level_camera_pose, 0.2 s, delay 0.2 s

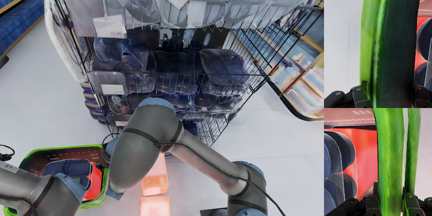R -285 969 285, -34 94 -7, 92 35 16, 27. L -732 950 206, 19 98 3, 96 -20 18, 51. Camera 1399, 5 77 63, 100 -7 0
R429742321466594493592535516027 L317737301519598503596480518051

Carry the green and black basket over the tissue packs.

R428732320465593494592536516015 L317728300519598503597481518038
